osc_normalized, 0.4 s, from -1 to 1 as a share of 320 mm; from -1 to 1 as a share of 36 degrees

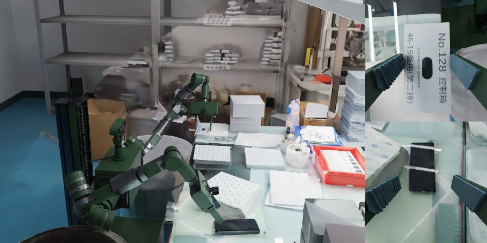R 590 -538 80, 57 10 -82, 16 -99 0, 86. L 473 391 41, -1 -43 -90, -100 8 -3, 77. Base. Camera 611 -1778 873, -11 93 -34, 99 12 0

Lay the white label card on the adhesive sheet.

[0.000, 0.000, 0.000, 0.000, 0.000, 0.000, -1.00, 0.060, -0.151, 0.042, 0.001, -0.006, 0.036, -0.66, 0.000, 0.000, 0.004]
